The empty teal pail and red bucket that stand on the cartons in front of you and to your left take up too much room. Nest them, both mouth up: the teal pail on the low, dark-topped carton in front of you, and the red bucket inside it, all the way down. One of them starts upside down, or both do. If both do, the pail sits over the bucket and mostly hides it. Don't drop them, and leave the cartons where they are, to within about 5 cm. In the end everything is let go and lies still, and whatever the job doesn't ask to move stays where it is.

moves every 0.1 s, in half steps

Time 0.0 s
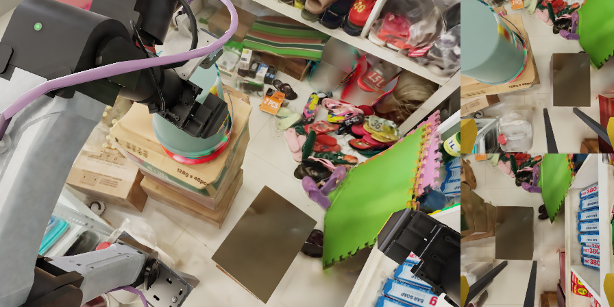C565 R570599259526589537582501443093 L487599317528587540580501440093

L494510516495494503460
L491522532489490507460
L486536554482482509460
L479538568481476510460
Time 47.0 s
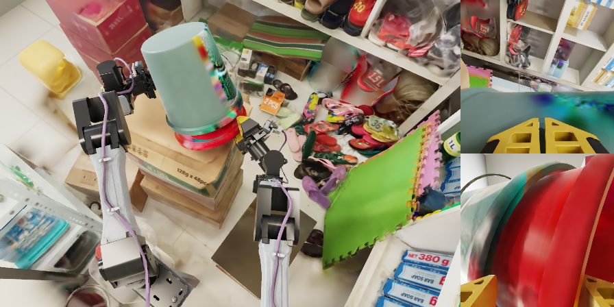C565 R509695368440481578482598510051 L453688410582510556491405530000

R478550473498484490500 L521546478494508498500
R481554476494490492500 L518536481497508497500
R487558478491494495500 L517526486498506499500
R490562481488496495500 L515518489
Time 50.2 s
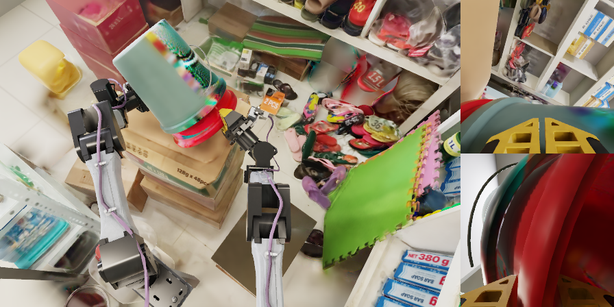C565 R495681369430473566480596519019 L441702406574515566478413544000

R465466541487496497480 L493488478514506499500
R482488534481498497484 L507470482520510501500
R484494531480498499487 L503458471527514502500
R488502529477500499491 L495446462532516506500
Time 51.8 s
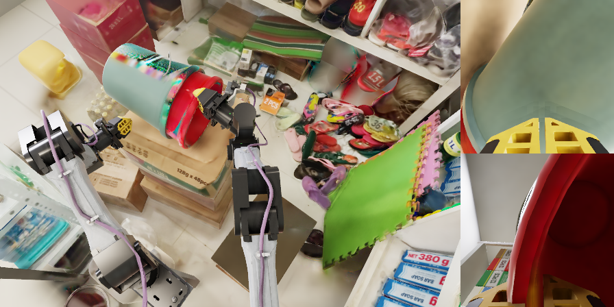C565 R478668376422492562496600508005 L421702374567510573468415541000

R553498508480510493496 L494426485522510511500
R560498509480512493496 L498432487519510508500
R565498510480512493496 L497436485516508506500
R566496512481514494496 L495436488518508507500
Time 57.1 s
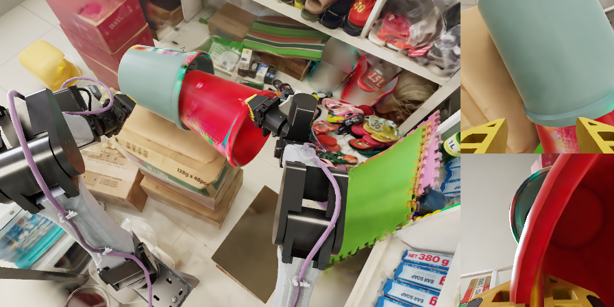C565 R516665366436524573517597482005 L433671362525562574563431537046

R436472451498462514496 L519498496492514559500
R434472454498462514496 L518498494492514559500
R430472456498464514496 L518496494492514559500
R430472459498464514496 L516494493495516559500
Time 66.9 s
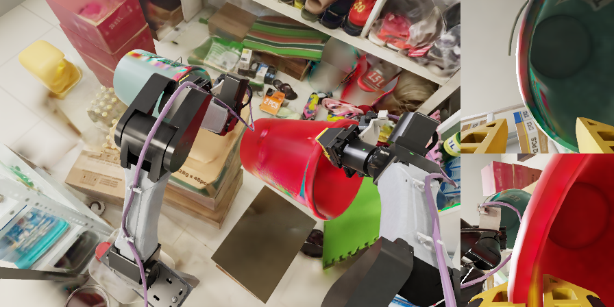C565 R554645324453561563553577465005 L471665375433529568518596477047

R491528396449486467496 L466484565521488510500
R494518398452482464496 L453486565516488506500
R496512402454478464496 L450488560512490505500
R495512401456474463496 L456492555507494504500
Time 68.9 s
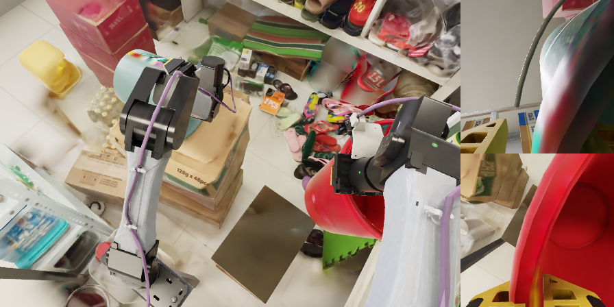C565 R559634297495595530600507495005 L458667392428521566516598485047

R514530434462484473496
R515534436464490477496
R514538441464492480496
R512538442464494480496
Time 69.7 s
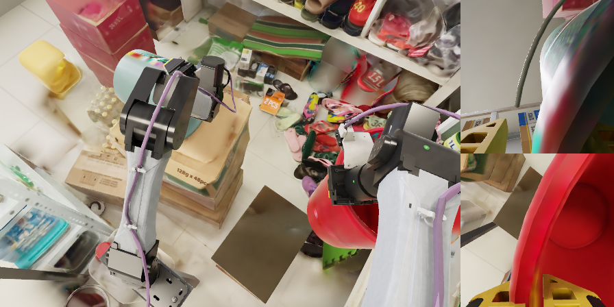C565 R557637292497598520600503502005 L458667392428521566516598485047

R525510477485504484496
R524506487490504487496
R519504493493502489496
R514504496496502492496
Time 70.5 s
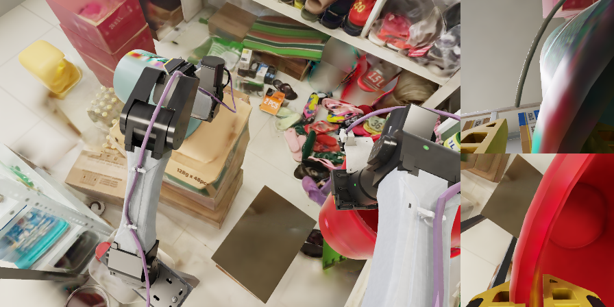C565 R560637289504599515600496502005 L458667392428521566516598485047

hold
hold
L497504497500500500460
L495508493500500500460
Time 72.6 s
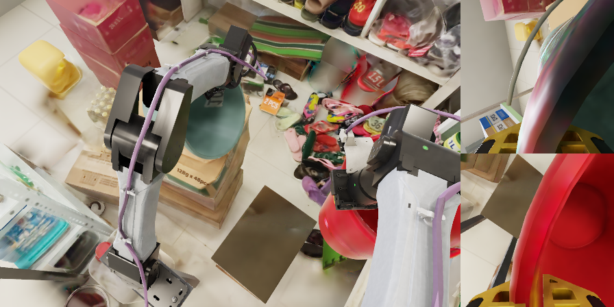C565 R560638289504599515600496502005 L476654377443564552546577457004

L513364448506484487497
L495372462511486496497
L498380456508486494497
L507378448504484485497
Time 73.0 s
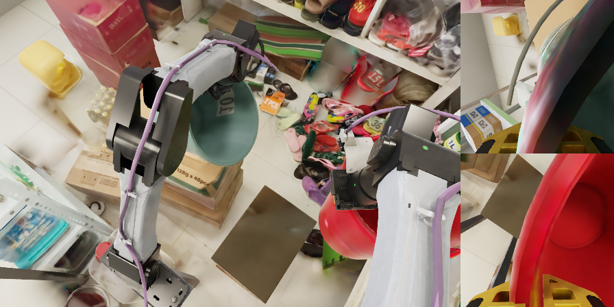C565 R560638289504599515600496502005 L480652371447572545555569453004

L519382437499482476497
L531394427497482469497
L534408413493482465497
L532416404490482463497
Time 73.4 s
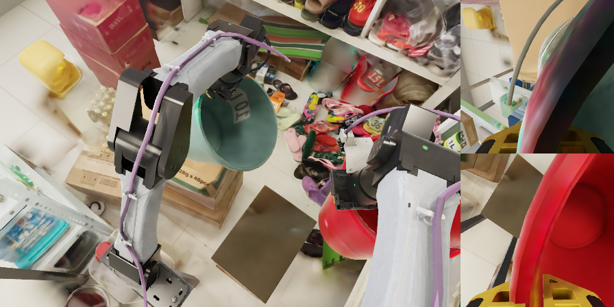C565 R560638289504599514600496502005 L486650364457583535569555454004

L527422397490480463497
L522430393490478463497
L513434411495482472497
L508452407494482474497
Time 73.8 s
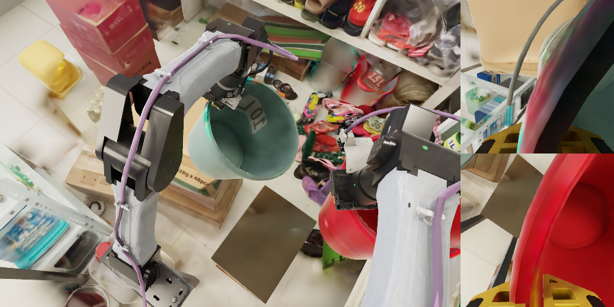C565 R560638289504599514600496502005 L492649352471593524583537457004

L509466403492480472497
L509468408492482472497
L513476414495482469497
L518486421499482465497
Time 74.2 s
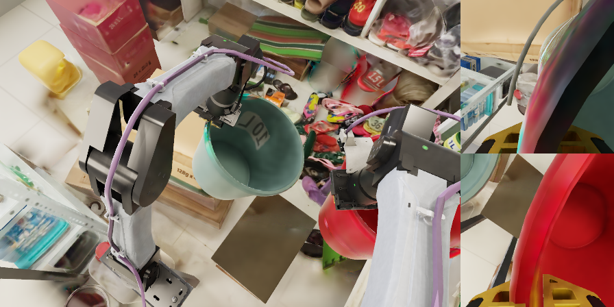C565 R560638289504599514600496502005 L491654340477596515589527463004

L518494421500480463497
L519504425501480464497
L518512432501480464497
L520518439501482464497
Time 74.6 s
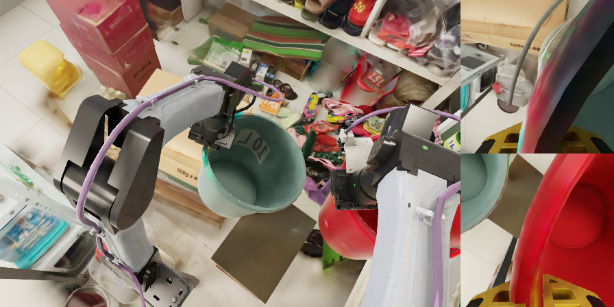C565 R560638289504599514600496502005 L489663328485598510594518471004

L524498460503486469497
L528500466506488468497
L528508466507486467497
L526522460507484467497
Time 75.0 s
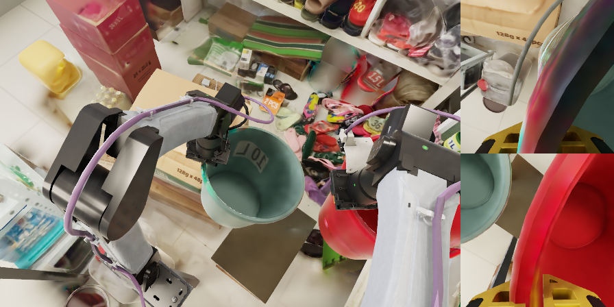C565 R560638289504599514600496502005 L488672322490599509597512477004

L530504471505488470497
L533510470503488471497
L539518470505488470497
L543534465506486468497
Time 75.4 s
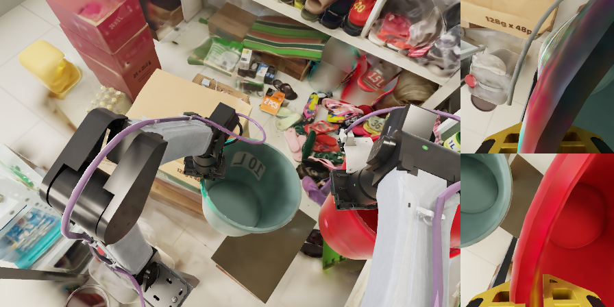C565 R560638289504599514600496502005 L487681315492599508598509483004

L543516477505490470497
L547520479503490471497
L550532482503488471497
L552552476503486471497
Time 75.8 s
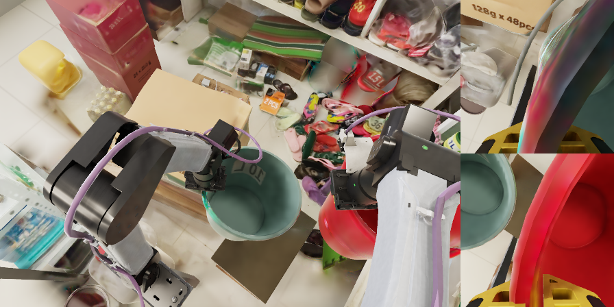C565 R560638289504599514600496502005 L488689311496599511599505488004

L547538479501490474497
L545542478498490477497
L548546480499488476497
L552562481501486474497
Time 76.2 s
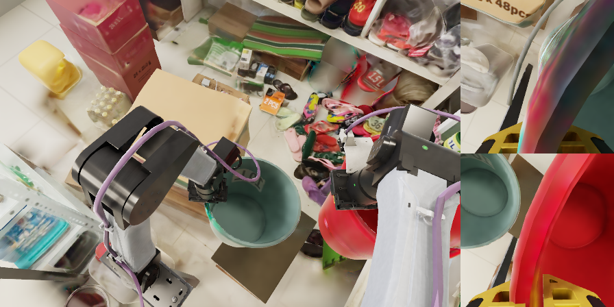C565 R560638289504599514600496502005 L489699306496599510600504493004

L549542486501490474497
L551542486502490476497
L556546487502490476497
L563562485502488476497
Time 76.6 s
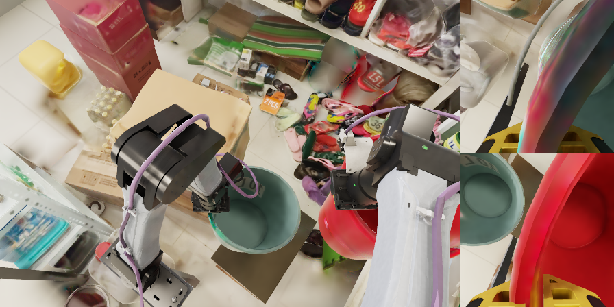C565 R560638289504599514600496502005 L490708303497599510600503496004

L554540488501490477497
L557538485501490477497
L567540483502490479497
L578556479502488479497
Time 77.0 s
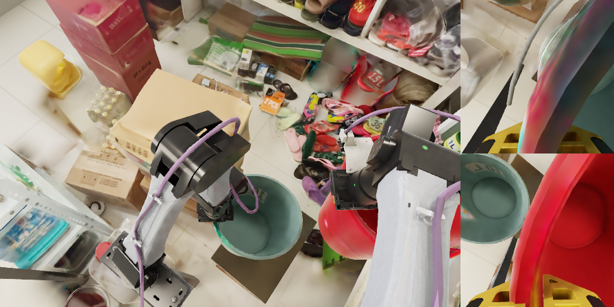C565 R560638289504599514600496502005 L494720298498599510600502499004

L568536487501490480497
L572532493501490480497
L580534495504488480497
L590542495505488478497
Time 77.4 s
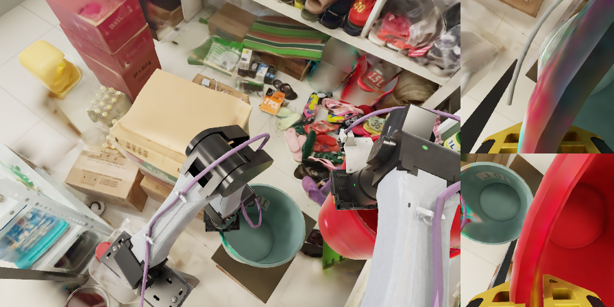C565 R560638289504599514600496502005 L497727293498600509600502501004

L585544493504492480497
L569536496503492481497
L555530500501490483497
L548524502500492484497
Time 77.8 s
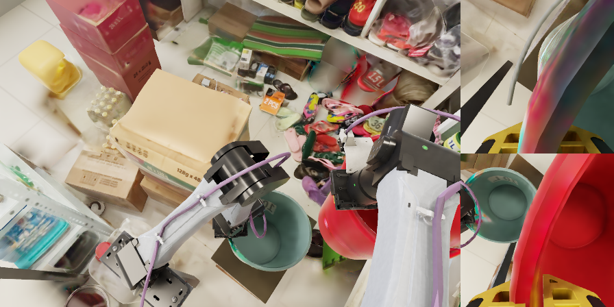C565 R560638289504599514600496502005 L503737291500599511600500503004

L546510505502494486497
L545506506502496486497
L545504509502496486497
L545508509502496486497
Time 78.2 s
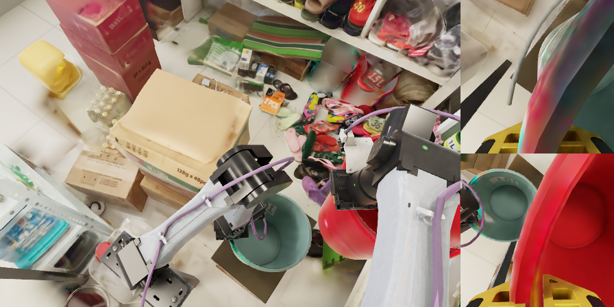C565 R560638289504599514600496502005 L504740290500599511600500504004

L543508508502498486497
L540508505502498486497
L539506504502498486497
L539504507502498486497
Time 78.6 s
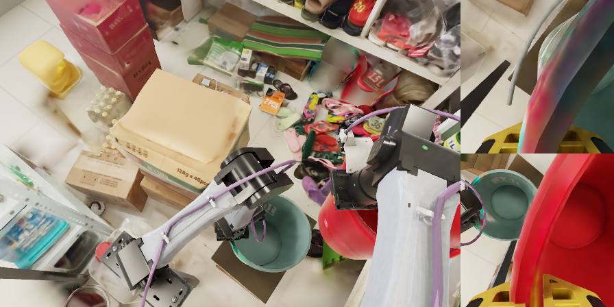C565 R560638289504599514600496502005 L505743290500599511600499504004

L540498508502498486497
L542494509502498486497
L542490509502498486497
L542490509502498486497
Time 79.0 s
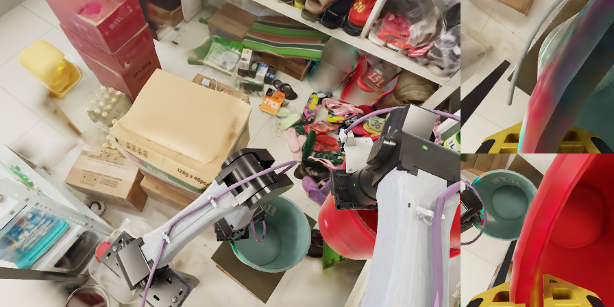C565 R560638289504599514600496502005 L505744290500599511600499505004

L540490508502498486497
L539490507500498487497
L536490507500500487497
L530490507502500488497
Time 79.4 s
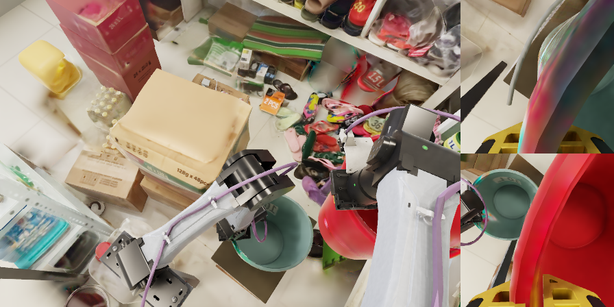C565 R560638289504599514600496502005 L507744290502599512600497505004

L526490506501500490497
L520490504501500493497
L515492504
L512492505
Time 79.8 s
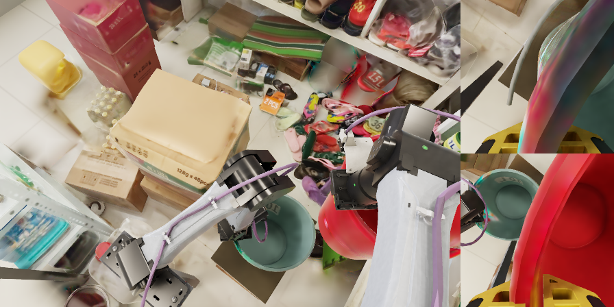C565 R560638289504599514600496502005 L508744290504599511600495506004

L510492506
L510492506
L510492506
L506494505
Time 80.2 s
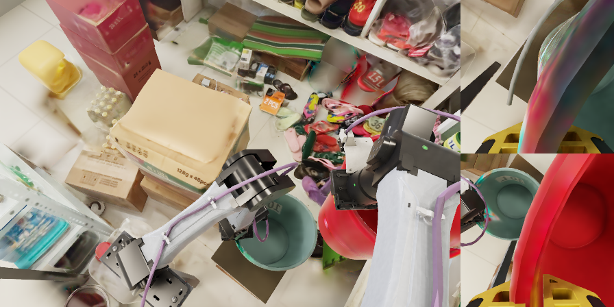C565 R560638289504599514600496502005 L509743291506599512600494505004

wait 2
L496502499
L496502499
L497508500
L500512503
L502518504
L500522506
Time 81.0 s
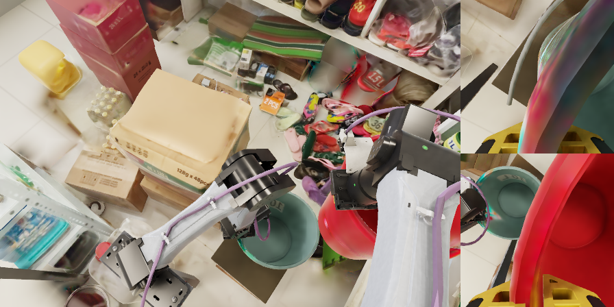C565 R560638289504599514600496502005 L511743292507599513600492505004

L497528503
L487534497496500505497
L478540492494500508497
L469544487494500510497
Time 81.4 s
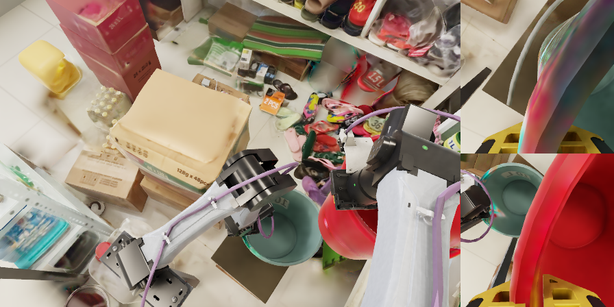C565 R560638289504599514600496502005 L515744294510598515599489505004

L469542484494502510497
L469540484494502510497
L470540485495502509497
L472538487495502509497
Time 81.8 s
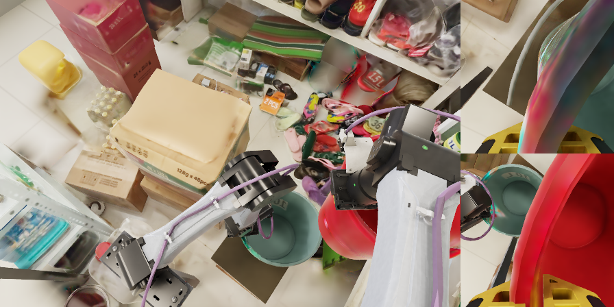C565 R560638289504599514600496502005 L514746294509599514599490505004

L472540487496502507497
L472542487496500507497
L472540487495500506497
L473540488495500506497
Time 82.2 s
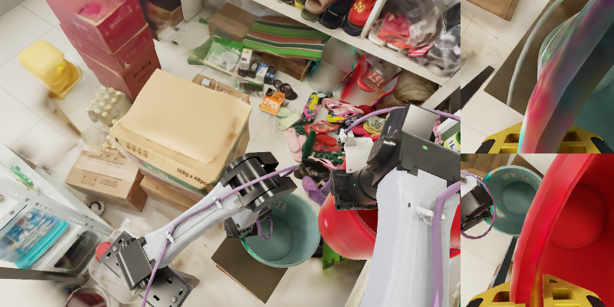C565 R560638289504599514600496502005 L513749293508599513600492505004

L477538491
L478536492
L477538491
L475540489
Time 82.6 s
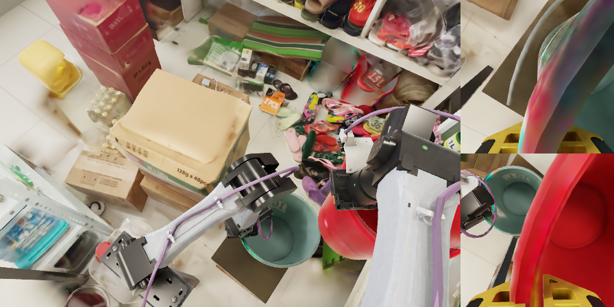C565 R560638289504599514600496502005 L514751293508599513599491505004

L472542490498500506497
L472538490498500506497
L472534490498500506497
L472532490498500506497
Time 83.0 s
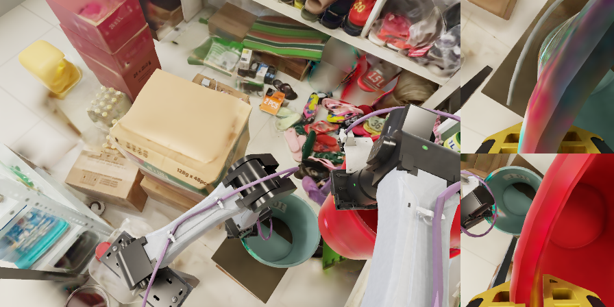C565 R560638289504599514600496502005 L514751293508599513599491505004

L472532490498500506497
L472532490498500506497
L500500500500500500497
L500500500
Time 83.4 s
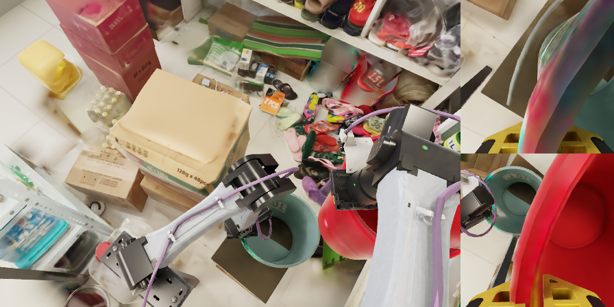C565 R560638289504599514600496502005 L514752293509599513599490505004

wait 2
L497502500500500500539
L497502500500500500539
L488502498499500504525
L468506488497498513500
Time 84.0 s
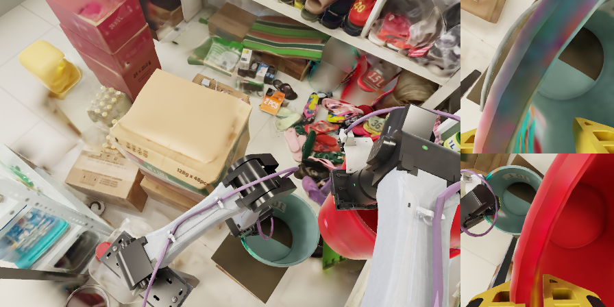C565 R560638289504599514600496502005 L518751295515598514599484505042

L466508487496500515500
L466508487496500515500
L468508488497500513500
L472506490498500512500
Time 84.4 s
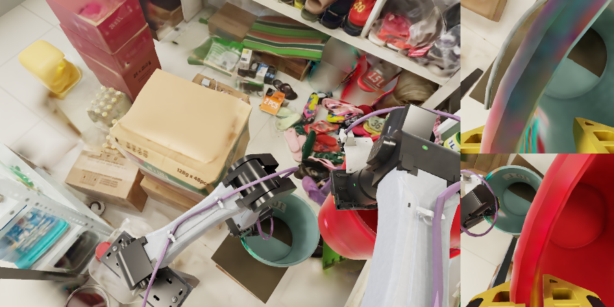C565 R560638289504599514600496502005 L517751294514598513599486505042

L477506491498500509500
L477482491499500507500
L477460491
L477432491
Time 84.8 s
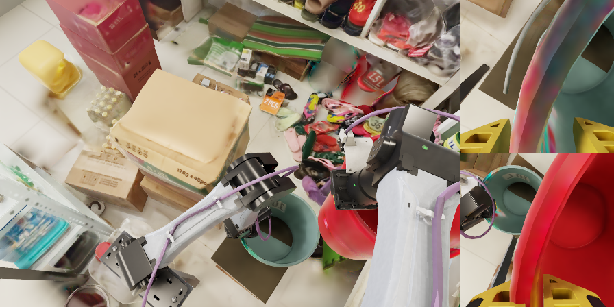C565 R560638289504599514600496502005 L514748292511599511599489505042

L488416495
L494428500
L494430498
L488428492
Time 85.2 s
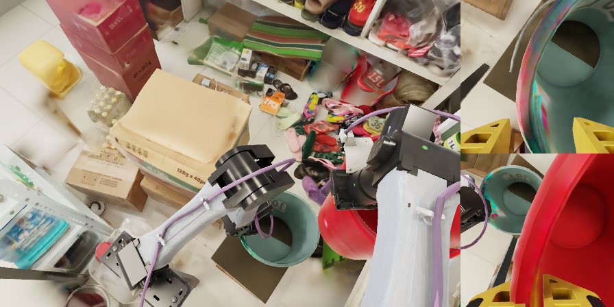C565 R560638289504599514600496502005 L514737292513598513599487505042

L482422487
L485416487
L487416484
L483420480
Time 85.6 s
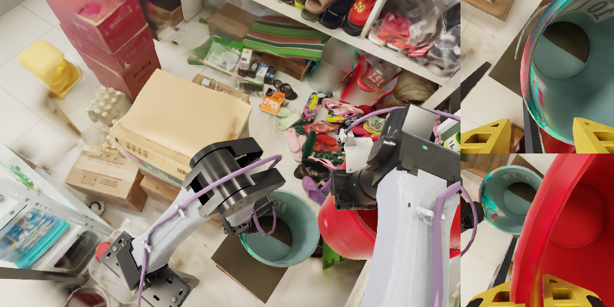C565 R560638289504599514600496502005 L513722292513598513599486505042

R485508506502502501496 L477420483499498507500
R469518508 L471422488498498509500
R458524512500504503496 L468426491497498510500
R446530514503506503496 L448440506494500513500
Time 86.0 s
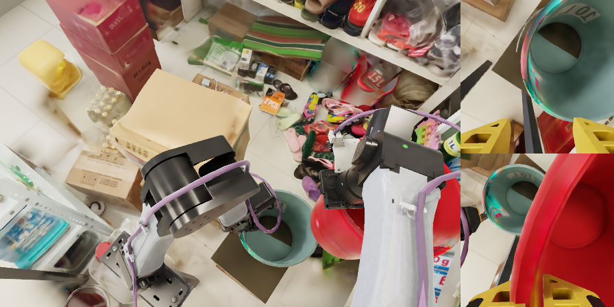C565 R556641290503599513600497502005 L512708290514598514599485505042

R442530516504510501496 L429454521493500515500
R439532516506510500496 L414464530490500515500
R436528517507510498496 L416472528488504514500
R438526518507512495496 L425474523488508511500
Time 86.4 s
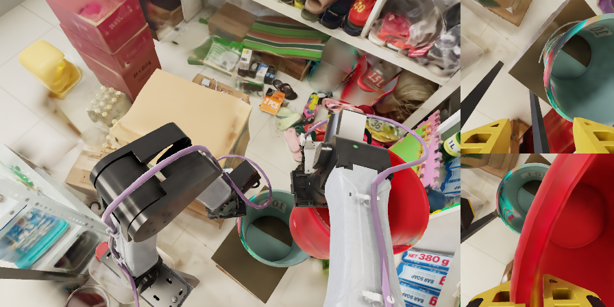C565 R543650293500599512600500501005 L501699299508599514599491510042

R439526516508514494496 L429476521488510508500
R458514512508512494496 L451482511489512504500
R459518508507512495496 L453480518492512501500
R456522505505514494496 L451478527491510498500
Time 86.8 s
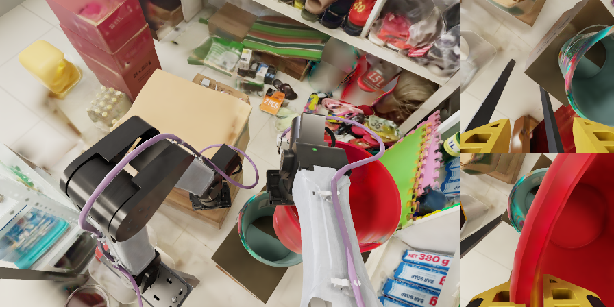C565 R533655295501599514600499498005 L490696303504599510599495510042

R448532506504512493496 L445472540495508496500
R442534503501512496496 L447468547498508493500
R446536502500512497496 L452464551499512492500
R459538502498512496496 L459466549502512491500
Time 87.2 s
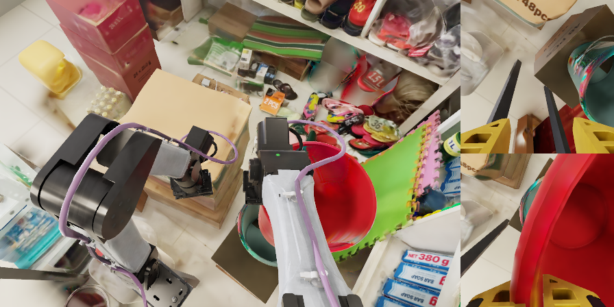C565 R522659297502599516600499497005 L479692310504600509599495513042

R469542497497512495496 L463470544502514491500
R478540492494510495496 L469472537502514491500
R486534488492510494496 L476474535503514490500
R492528488494508492496 L484476531505512491500
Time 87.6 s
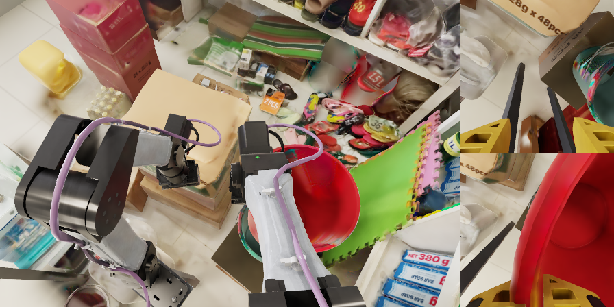C565 R516663298501599517600500493005 L471689314505600509599494511042

R500522487494506492496 L491478529505510491500
R507518485494504492496 L495480527505510491500
R514516483492504494496 L495482527506508490500
R514516480491504492496 L498482527506506490500
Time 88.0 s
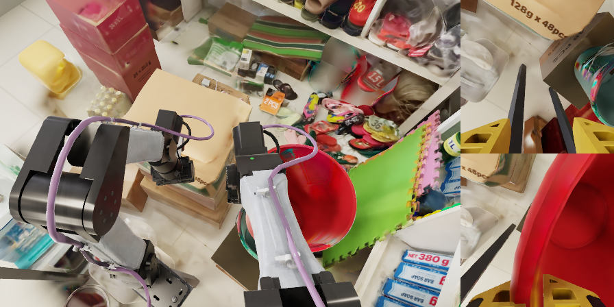C565 R514664299502598518600500492005 L469687316506599509599494508042

R514516480491502492496 L498482527508506491500
R514516480491502492496 L500480528508506491500
R511514481491502492496 L498480530508506491500
R510510485491502495496 L502484528506504492500
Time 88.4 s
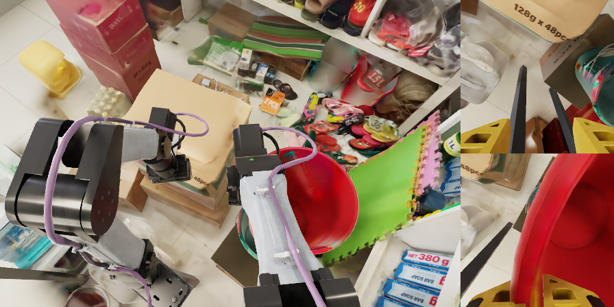C565 R515665298504599516600498492005 L466686317507599509599493507042

R505504488494500498496 L508486525506504492500
R503500490 L512488520506504492500
R502500491 L511490518505504491500
R501498493 L511490518505502491500
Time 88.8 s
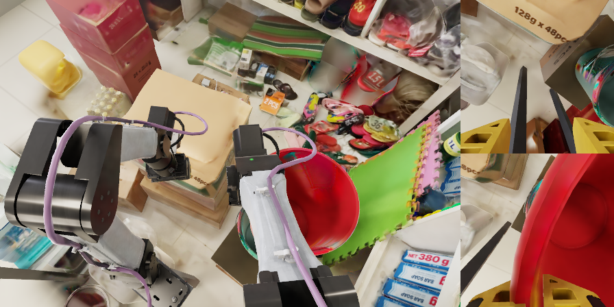C565 R516666298505599515600496491005 L466686318507599510599492507042

R501498493 L510490519505502491500
R501498496 L509490518505502494500
L505492512
L503496505
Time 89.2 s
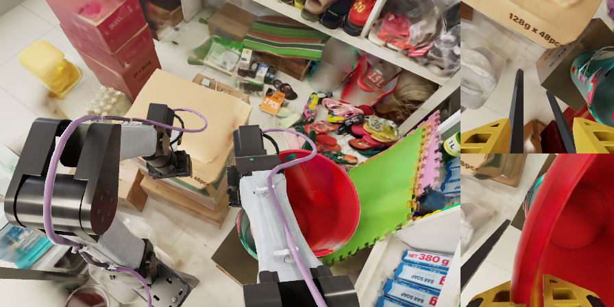C565 R516666297505599514600496491005 L467685319510599511599489506042

L502498504
hold
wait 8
R501520508500504500496
R500540516497508500496
